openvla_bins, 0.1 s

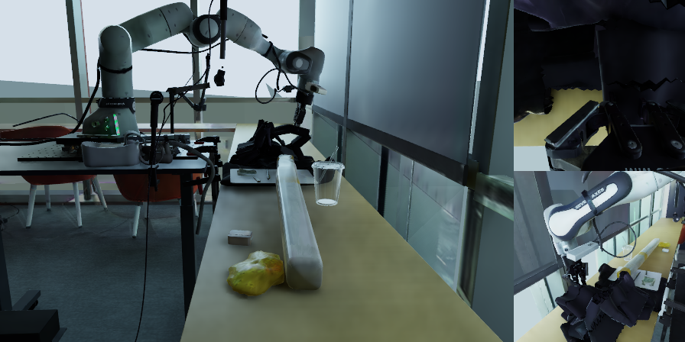R 170 -182 1821, -24 95 21, -1 -21 98, 31. Camera 365, 0 -98 -22

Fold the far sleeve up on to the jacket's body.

128 128 128 128 128 128 0
